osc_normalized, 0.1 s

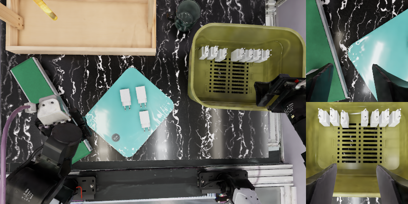R 360 -334 274, 77 -4 -63, -6 -100 0, 56. L 266 228 176, 60 20 -78, 27 -96 -4, 56. Camera 313 0 741, 1 -4 -100, -2 -100 4

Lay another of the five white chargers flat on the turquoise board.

[0.000, 0.000, 0.000, 0.000, 0.000, 0.000, -0.29, -0.033, 0.073, 0.003, -0.028, 0.078, 0.031, -0.30]
